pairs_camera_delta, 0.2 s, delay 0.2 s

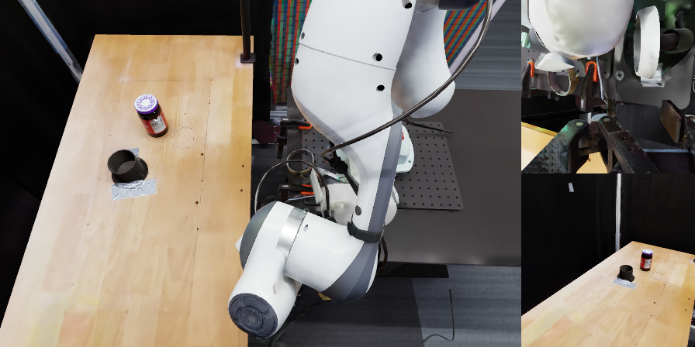R 89 139 756, 30 -14 94, 3 99 14, 43. Camera 884, 0 -46 -89

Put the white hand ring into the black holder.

position x=+20 y=+13 z=+1 rotation rx=-1.3 ry=+1.3 rz=+0.7 grip=+1
